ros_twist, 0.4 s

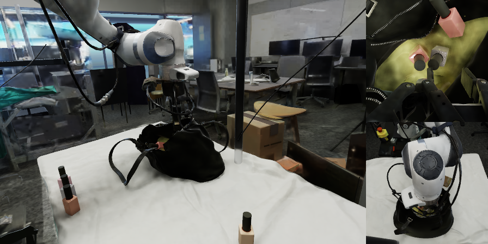R 692 161 135, 0 -1 -100, 45 89 -1, 42. Camera 322 -468 395, 51 80 -32, 83 -55 -5

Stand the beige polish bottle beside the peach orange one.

twist: {linear: {x: -0.034, y: -0.165, z: 0.076}, angular: {x: 0.00, y: 0.00, z: 0.20}}
gripper: {position: 0.042}
